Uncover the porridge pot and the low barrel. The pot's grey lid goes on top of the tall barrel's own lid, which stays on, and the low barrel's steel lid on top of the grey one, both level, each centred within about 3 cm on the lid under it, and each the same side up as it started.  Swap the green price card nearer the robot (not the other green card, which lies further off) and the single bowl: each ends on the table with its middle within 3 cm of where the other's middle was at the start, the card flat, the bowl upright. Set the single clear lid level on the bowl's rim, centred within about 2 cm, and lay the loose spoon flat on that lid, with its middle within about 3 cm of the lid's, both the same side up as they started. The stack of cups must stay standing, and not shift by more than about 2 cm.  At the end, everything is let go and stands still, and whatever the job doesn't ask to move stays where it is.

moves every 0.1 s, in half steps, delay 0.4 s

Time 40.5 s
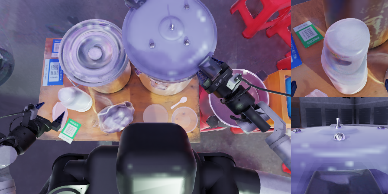C580 R546678317430483570571500571054e619660210 L394729280533559574591500459104e396676169

R482552497496496504490e493538513
R488516499e497516508
R496506500
R500504500
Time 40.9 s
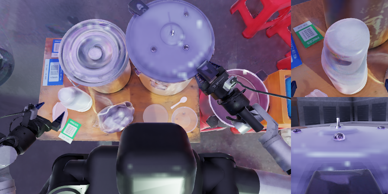C580 R547692318431485571572503570054e618668211 L394729280533559574591500459104e396676169

R500504500
R500504500
R500504500
R500504500
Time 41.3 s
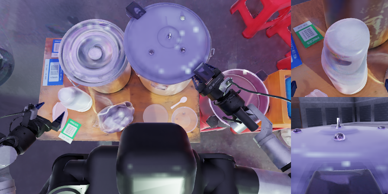C580 R545695318431483570570505571054e618672212 L394729280533559574591500459104e396676169

hold
hold
R500504500498500500518
R500502500498500500518
R500502498500500498516
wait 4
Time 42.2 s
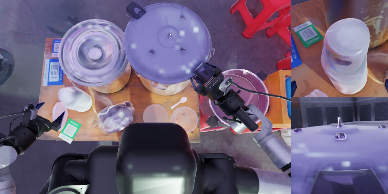C580 R545695318430484570570505571068e618672212 L394729280533559574591500459104e396676169

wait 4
R510504495e500498494
R533508478500502502500e501486480
R557514458e502470464
R570518441e501458458
R568516433e501454460
R556516438e500456466
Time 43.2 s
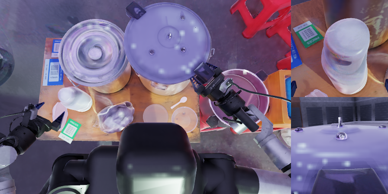C580 R546696316430484570570505571070e618671211 L394729280533559574591500459104e396676169

R537516457e499470480
R517512483e499488492
R506508496
R502506498
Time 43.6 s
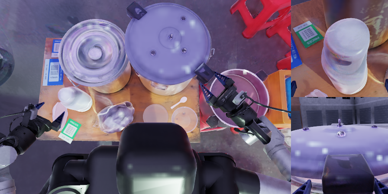C580 R558697304431482570570505571070e618664204 L394729280533559574591500459104e396676169

R502508498
R502506500
R502506500
R502506500
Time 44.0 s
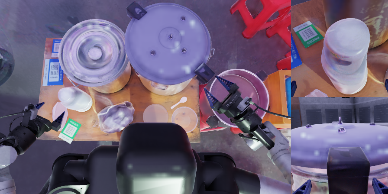C580 R562697301431482570571505571070e618661202 L394729280533559574591500459104e396676169

R502506500
hold
hold
hold
R504510498494506502500e497500490
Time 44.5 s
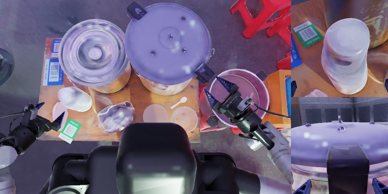C580 R562698301431483570571505571070e618661202 L394729280533559574591500459104e396676169

R511538491481526511500e487512457
R516570473465550522500e470522414
R508592445450558528500e452518387
R491592426442550530500e438504384
R479568427450538528500e437494400
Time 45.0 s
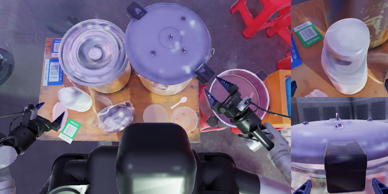C580 R563700301435485574574509567070e617661199 L394729280533559574591500459104e396676169

R478536449469522518500e456492437
R486510477489508509500e480494473
R496500494
hold
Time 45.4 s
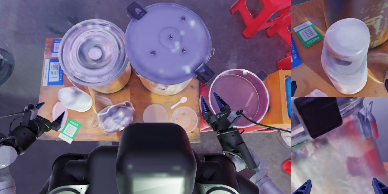C580 R564718290468506594588539527070e608664181 L394729280533559574591500459104e396676169

hold
hold
R502506500496500498500e500500498
R506530500489498493500e504500506
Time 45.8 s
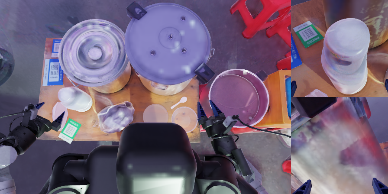C580 R562721286473514595587546518070e604663174 L394729280533559574591500459104e396676169

R510558501483494485500e513504517
R514584499475488480500e522506529
R516600493468482476500e525506536
R521606487464478472500e527506542
R523604480464474472500e529504546
R520594477464468476500e530502550
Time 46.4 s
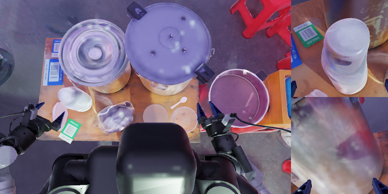C580 R564733285471528592590541516070e606664177 L394729280533559574591500459104e396676169

R522582472464466478500e528500552
R520566469467464480500e519504543
R512546467469462488500e517500543
R512522477475464492500e519492547
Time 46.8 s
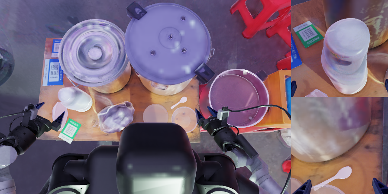C580 R567754281463556574592530523070e611664186 L394729280533559574591500459104e396676169

R509508481482470495500e515490541
R505498488486474499500e512492533
R503494492490480501500e508494526
R504494500496488500500e505494516
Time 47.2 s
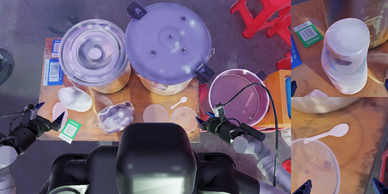C580 R569764274454573551588528538070e615664194 L394729280533559574591500459104e396676169

R504498502e502496506
hold
hold
hold
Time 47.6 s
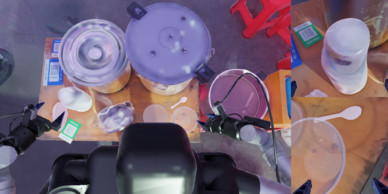C580 R570764271447577536581532549070e617662200 L394729280533559574591500459104e396676169

hold
R498508504e500506502
R491528511500502498500e496536502
R477552522e488570505
R456564529e483588513
R448560532e482582523
